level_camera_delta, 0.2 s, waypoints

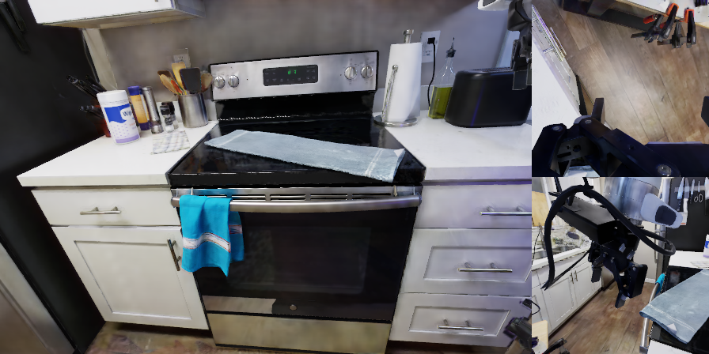R 505 109 530, -1 96 -28, -51 -24 -82, 88. Camera 325, -3 45 89, 100 8 0

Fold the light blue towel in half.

R482503513503522497500
